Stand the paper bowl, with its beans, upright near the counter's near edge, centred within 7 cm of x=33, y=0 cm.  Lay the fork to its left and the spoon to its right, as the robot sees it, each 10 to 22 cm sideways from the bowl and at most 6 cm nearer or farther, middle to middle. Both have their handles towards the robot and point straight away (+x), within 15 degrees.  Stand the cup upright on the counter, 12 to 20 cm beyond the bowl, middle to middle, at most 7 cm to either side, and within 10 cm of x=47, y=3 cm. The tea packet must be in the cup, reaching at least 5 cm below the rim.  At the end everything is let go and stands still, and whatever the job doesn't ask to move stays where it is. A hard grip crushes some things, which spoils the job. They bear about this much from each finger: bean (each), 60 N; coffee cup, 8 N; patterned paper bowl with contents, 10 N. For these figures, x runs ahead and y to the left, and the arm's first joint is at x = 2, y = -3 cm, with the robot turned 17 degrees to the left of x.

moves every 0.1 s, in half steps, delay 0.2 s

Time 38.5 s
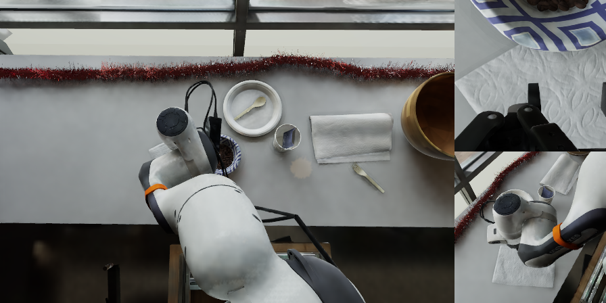C579 R465718293499600500495500400043e508575215

R520546520502512496500
R533528522502516496500
R541516522502520496500
R547508522502522496500
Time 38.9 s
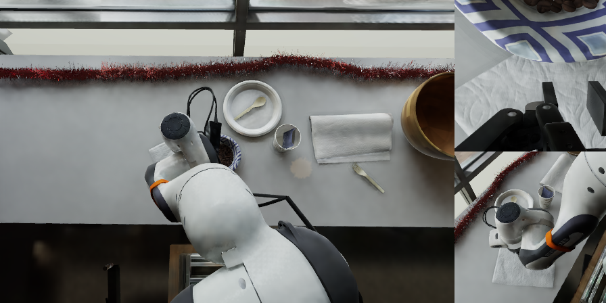C579 R466727293499600499492499400029e506578222

R558506520502530496500
R567506518500536494500
R580506511499544496500
R588506505500546497500
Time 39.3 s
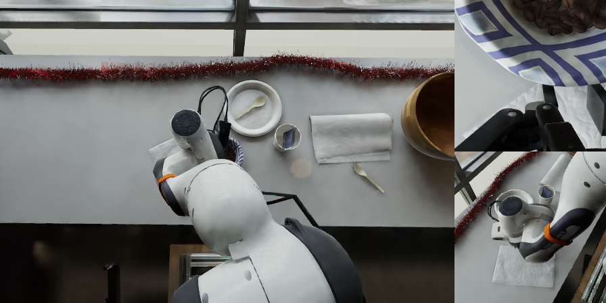C579 R472728296499600500481500402029e508579224

R592504492500546497500
R596500481500544497500
R594496470500538497500
R593492463501534499500
